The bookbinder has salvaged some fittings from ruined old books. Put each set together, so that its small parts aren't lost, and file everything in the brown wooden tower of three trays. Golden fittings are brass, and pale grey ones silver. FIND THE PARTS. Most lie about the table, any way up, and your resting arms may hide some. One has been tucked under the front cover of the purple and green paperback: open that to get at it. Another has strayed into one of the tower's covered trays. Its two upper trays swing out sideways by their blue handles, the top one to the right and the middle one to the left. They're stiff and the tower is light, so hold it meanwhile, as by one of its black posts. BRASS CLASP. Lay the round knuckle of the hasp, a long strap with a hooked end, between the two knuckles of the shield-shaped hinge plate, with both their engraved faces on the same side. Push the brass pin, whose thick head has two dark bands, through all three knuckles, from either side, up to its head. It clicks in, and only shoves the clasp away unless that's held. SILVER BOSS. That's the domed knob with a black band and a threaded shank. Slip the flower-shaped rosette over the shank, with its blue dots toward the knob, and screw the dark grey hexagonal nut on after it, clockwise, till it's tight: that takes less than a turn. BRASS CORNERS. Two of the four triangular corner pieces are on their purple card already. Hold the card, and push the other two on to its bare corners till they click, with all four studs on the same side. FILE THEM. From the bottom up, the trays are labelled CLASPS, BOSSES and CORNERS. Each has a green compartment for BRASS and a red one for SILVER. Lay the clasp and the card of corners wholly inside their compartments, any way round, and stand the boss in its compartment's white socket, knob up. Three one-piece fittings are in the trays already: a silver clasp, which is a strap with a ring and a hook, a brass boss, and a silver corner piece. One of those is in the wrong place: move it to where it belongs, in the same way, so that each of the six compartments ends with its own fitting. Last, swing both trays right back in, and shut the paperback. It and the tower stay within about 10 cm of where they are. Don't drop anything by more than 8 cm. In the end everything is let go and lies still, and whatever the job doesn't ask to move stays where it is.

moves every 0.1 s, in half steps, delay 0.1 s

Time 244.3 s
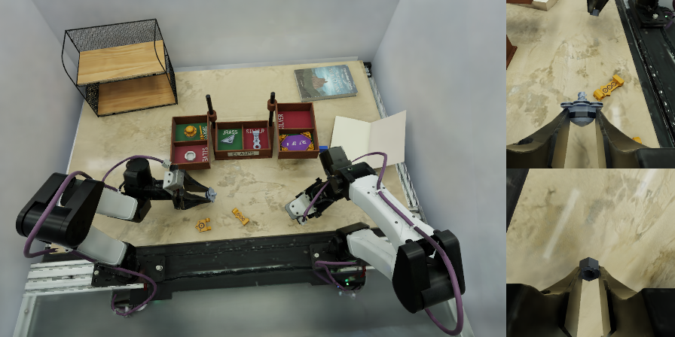C562 R531720333446584504448463577020 L470707336599512509509495401028

R413472516519480538490
R427474513518482533490
R417468516517480537490
R410466518519478539490
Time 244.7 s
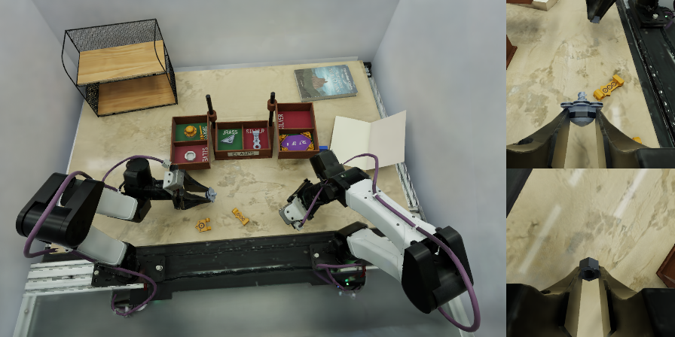C562 R523718333436577504447452569020 L470707336599512509509495401028

R423470514516482533490
R417468514517478537490
R410462518521478540490
R423466514517480535490
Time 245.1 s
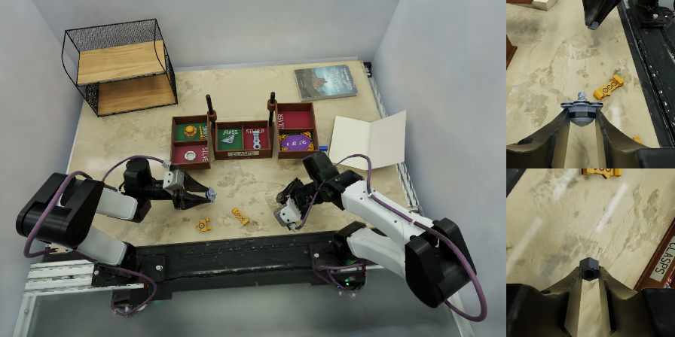C562 R513717333426568501446441560020 L470707336599512509509495401028

R415462512519478538490
R407456517521476542490
R421462512517480535490
R415458512519476539490
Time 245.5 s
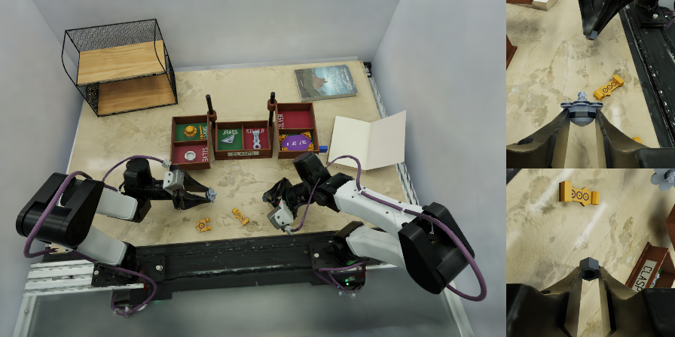C562 R502716333419559495447432550020 L470707336599512509509495401028

R409450515523474544490
R423454512521478538490
R421454510521478538490
R425446513521480540490
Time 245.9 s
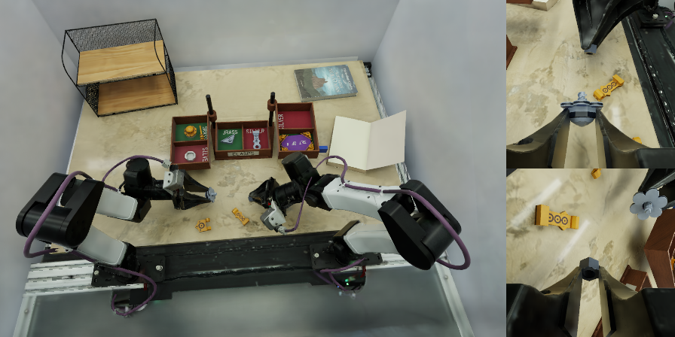C562 R493715333414549491451423541020 L470707336599512509509495401028

R423450510521478538490
R441456508516482531490
R447448510518484531490
R449444512518486531490
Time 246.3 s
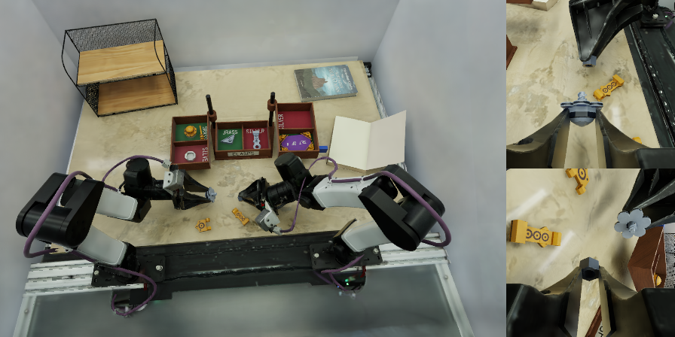C562 R486714333410541486456417534020 L470707336599512509509495401028

R449450510516486527490
R453452511514486525490
R455450513514488525490
R455446515514488525490
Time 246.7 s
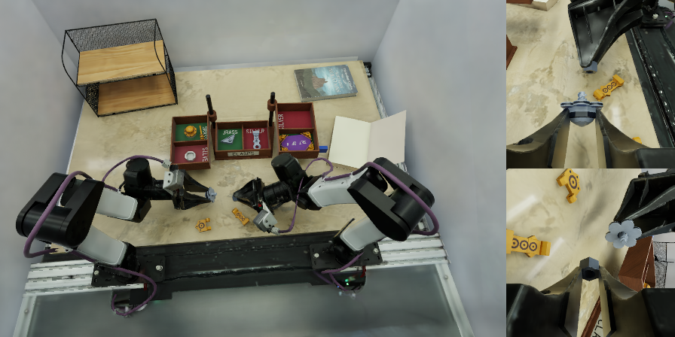C562 R483714333409537482459414530020 L470707336599512509509495401028

R455448515514488525490
R457448513514488525490
R463450513515492521490
R469452512513494519490
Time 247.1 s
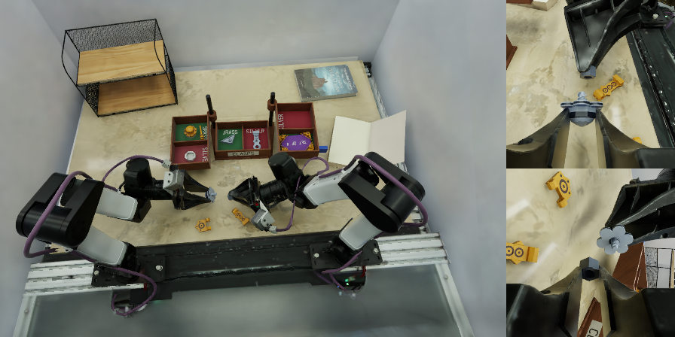C562 R480713333408533480462411526020 L470707336599512509509495401028

R473454512511494517490
R477456514509496517490
R477458512509496515490
R479462513509496515490
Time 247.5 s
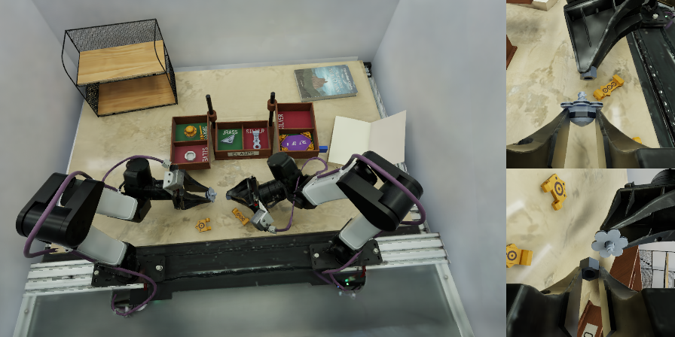C562 R479711333407531479464410524020 L470707336599512509509495401028

R483466511507498511490
R489478507503498508490
R496492502
hold
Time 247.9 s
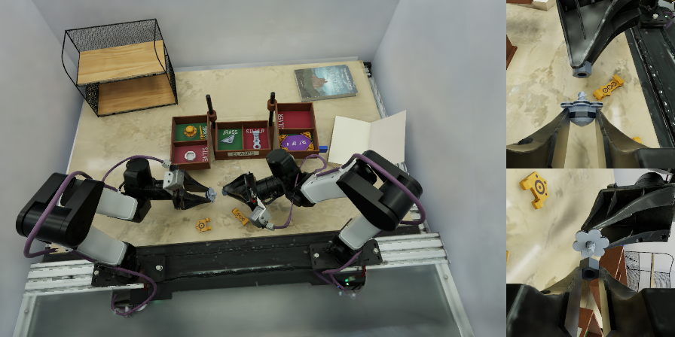C562 R476707334406527479469407521020 L470707336599512509509495401028

hold
R502504500
R502504500
R502504500
R502504500
R502504500
R502504500
R502504500
R502504500
R496506498
R490508497500504498490
R486510495
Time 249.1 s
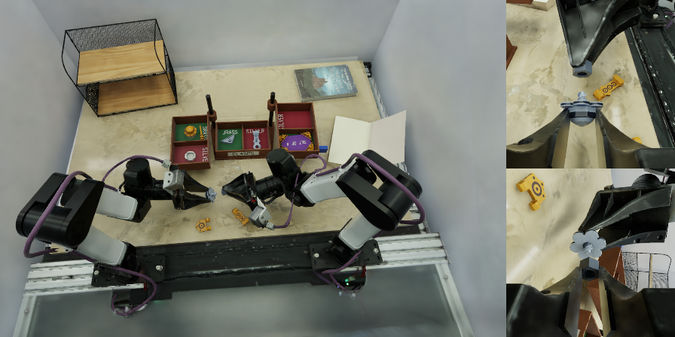C562 R476707334406527478469408522020 L470707336599512509509495401028

R482508497504506498490
R482504501504506500490
R482504503506508500490
R486502505504508500490
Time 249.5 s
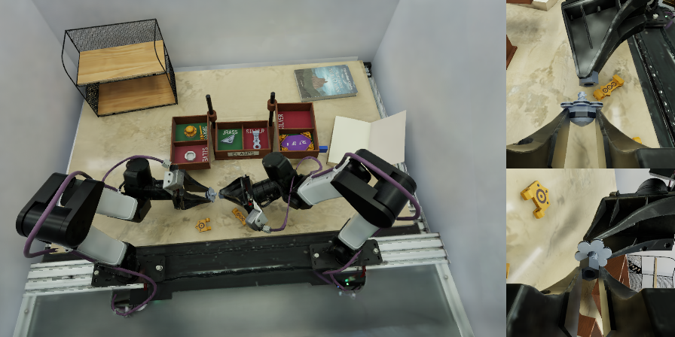C562 R473709332406528478467408522020 L470707336599512509509495401028

R492498505506506502490
R495496508506506502490
R497496508504506502490
R498498506
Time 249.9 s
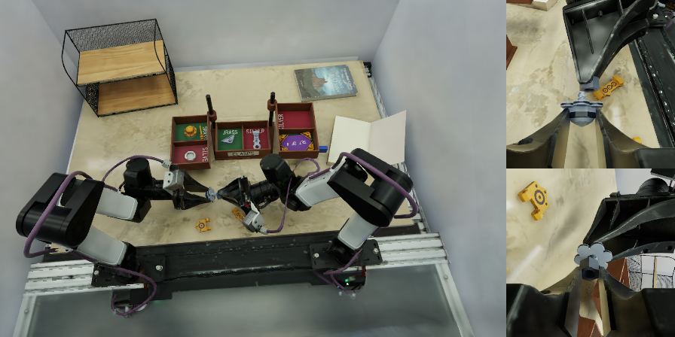C562 R472709332406528480468408522020 L470707336599512509509495401028

R500498506
R500500502
hold
hold
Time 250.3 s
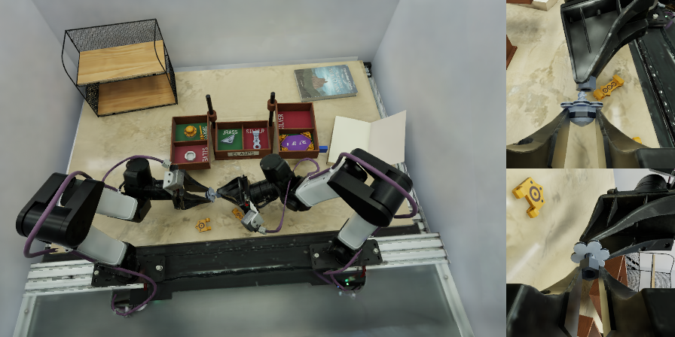C562 R472708333406527482469407521020 L470707336599512509509495401028

R502504498
R504504498
R504506496
R502504498
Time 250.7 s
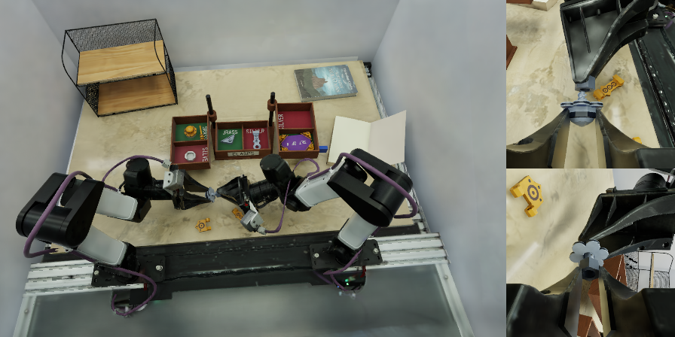C562 R472708333406528482469407521020 L470707336599512509509495401028

R502502498
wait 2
L504500494500502500490
L509500489500504500490
L513500485500508500490
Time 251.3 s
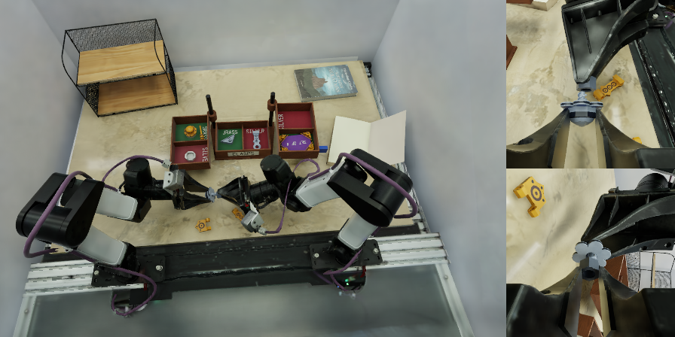C562 R472709333406528482469407521020 L470707336599512508509495401028

L511500487500506500490
L507500492
L502500496
L502500496
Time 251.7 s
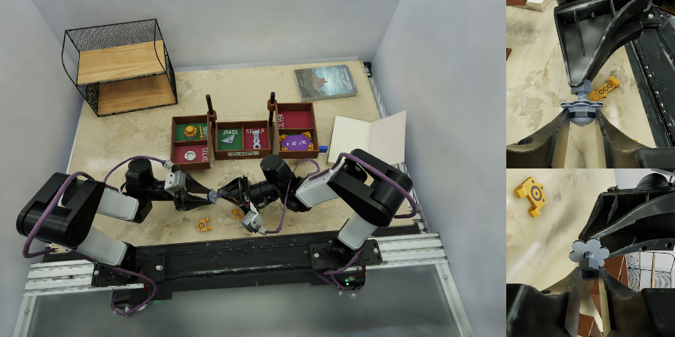C562 R472709333406528482469408522020 L471707335599512506507495400028

L502500496
R498500498490504501490 L502500496
R496500498478508500490 L502500496
R494500498468512502490 L502500496
R492500495462514503490 L502500496
R490498495460516503490 L502498496
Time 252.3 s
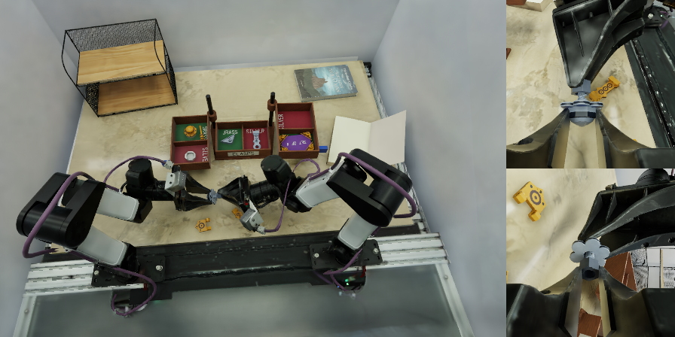C562 R472709333405526483470411534020 L471707335599513506507494400028

R488498495458516505490 L502498496
R486496493458516505490 L502496498
R484496493458516505490 L502496498
R490496497470514504490 L500496500
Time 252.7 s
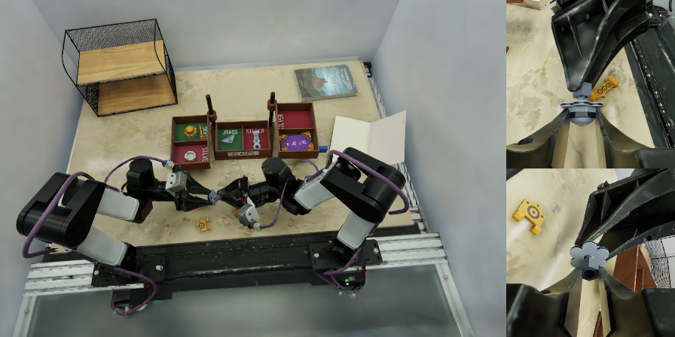C562 R471708332404522485473419553020 L472707334599513505506493400028

R494496502480510503490 L498496502
R494496502490506501490 L498496502
R494496500 L498496502
R494496500 L498496502
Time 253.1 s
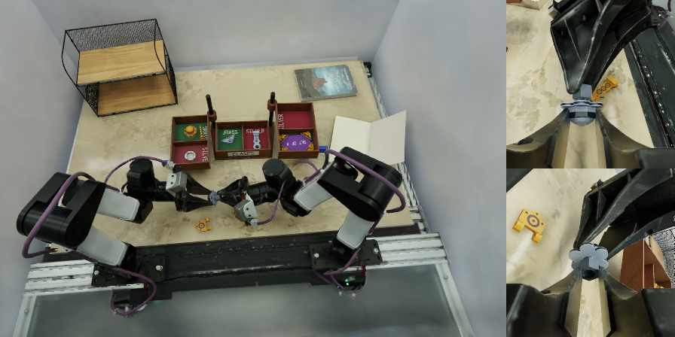C562 R470708332403520487476424560020 L472707334599513505506494400028

R494496500 L498496502
R494498500
R496498498
R496498498
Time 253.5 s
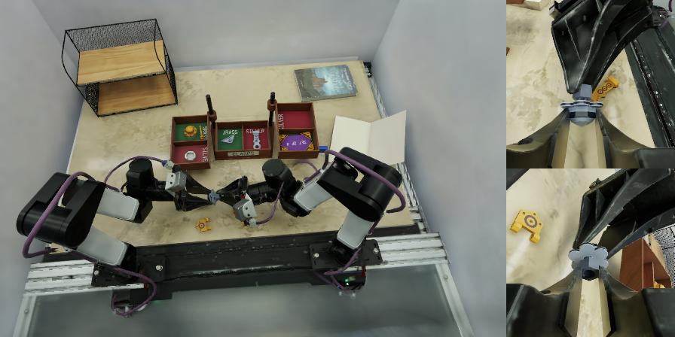C562 R470708332403520488477424561020 L471707335599513506507494400028

R496498498
R498500498
R498498498
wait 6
R496498498486504501490
R496498498470508500490
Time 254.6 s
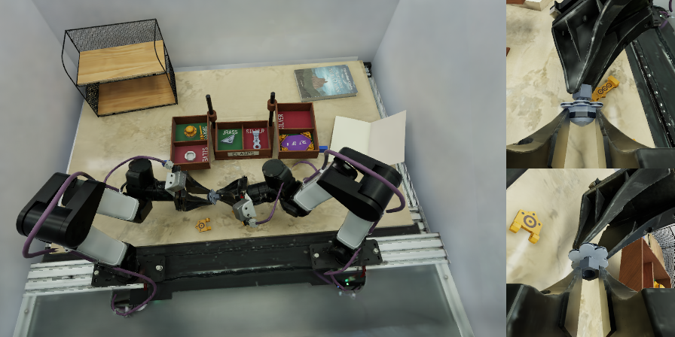C562 R470708332403520488477424561020 L471707335599512506507494400028

R496498500456514499490
R496496500448516500490
R496496502444518500490
R496498504442520498490
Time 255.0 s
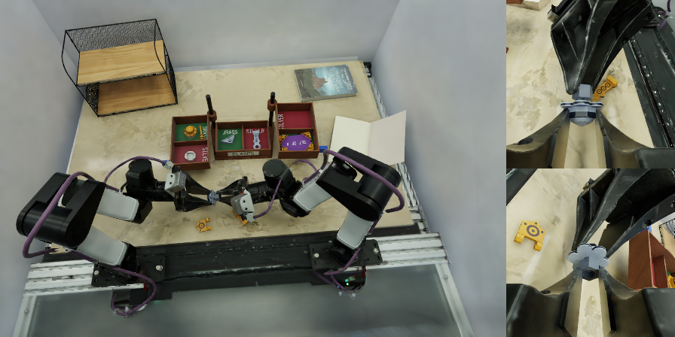C562 R470707332402518491481439577020 L471707334599512505506494400028

R498498504442520498490
R498498504440520498490 L502498502
R498498506440520498490 L502498504
R497498508440520498490 L502498504
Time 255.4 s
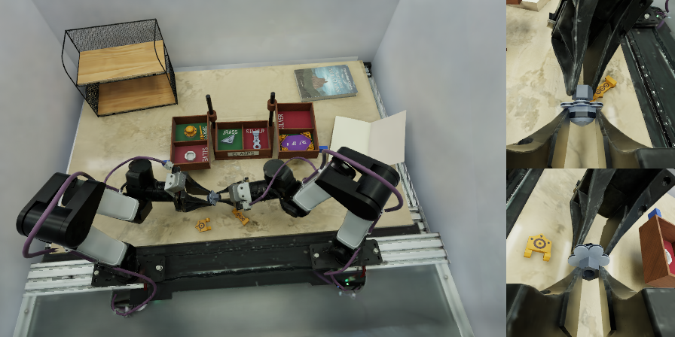C562 R469706333402517495488461591020 L471707334599512504505494400028

R497498508438520497490 L502498506
R497500508438520497490 L502498506
R497500508438520497490 L502498506
R497500508438520497490 L502498506
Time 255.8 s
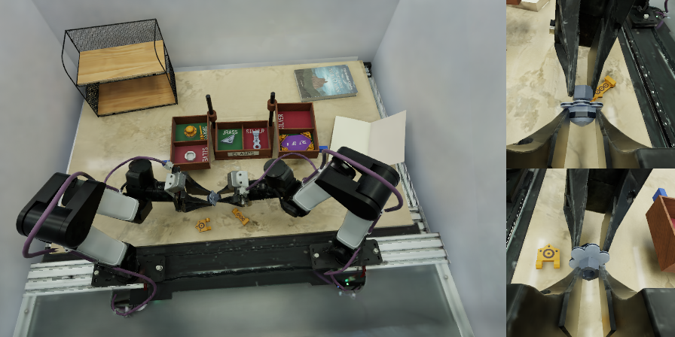C562 R469705334401517499497486599020 L471707334599512504505493400028

R497500510438520497490 L502498506
R497500510436520497490 L502498506
R497500510436518497490 L502498506
R497500508436518497490 L502498506
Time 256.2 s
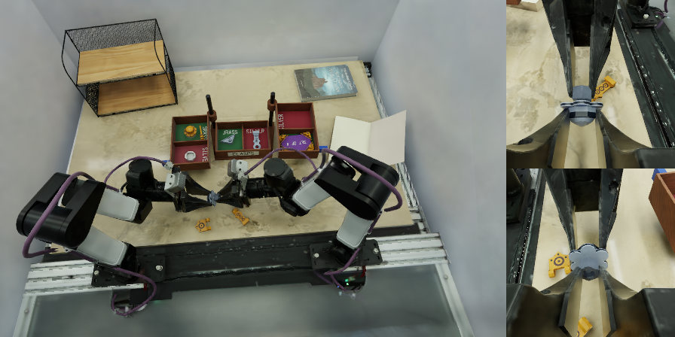C562 R469705335402518504506513599020 L471707334599512504505493400028

R497500508436518495490 L502498506
R497500510438520496490 L502500506
R497502508438520496490 L502498506
R499502510438520496490 L502498506
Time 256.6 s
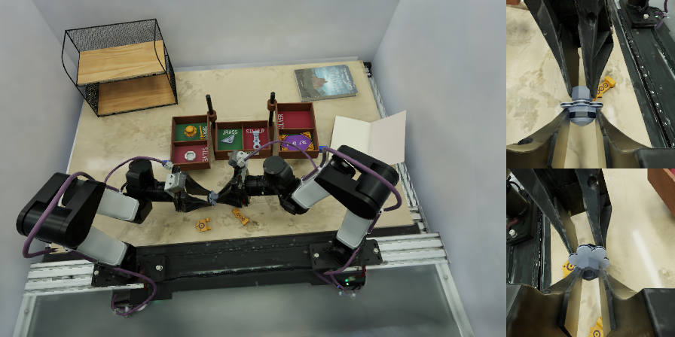C562 R468705336402521507515539591020 L471707334599512504505493400028

R499502510438520496490 L501498508
R499502510438520496490 L501498508
R499502508438520496490 L501498508
R499502508438520497490 L501498508
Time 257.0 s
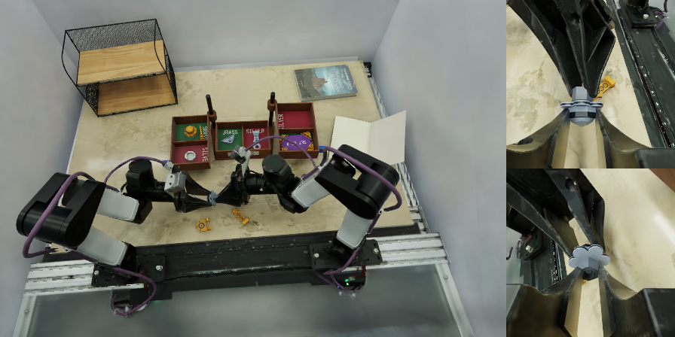C562 R468705337403524509523562575020 L471707333599512504505493400028

R499502508438520497490 L501498508
R499502510438520497490 L501498508
R499502510438520496490 L501498508
R499502510438520496490 L499498508
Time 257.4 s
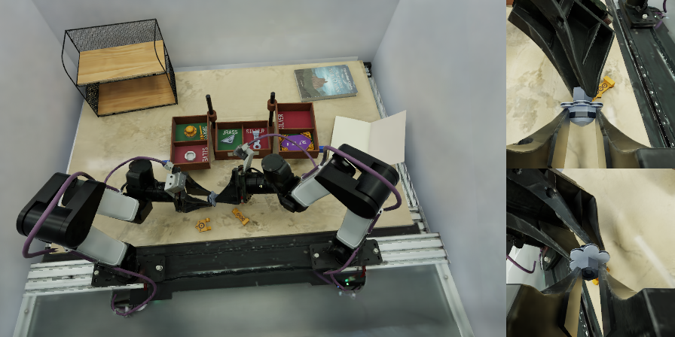C562 R469706338405528511529579554020 L471707333599512504505493400028

R499502510438520496490 L499498508
R499502510438520496490 L499498508
R499502510440520496490 L499498508
R499502510438520496490 L499498508
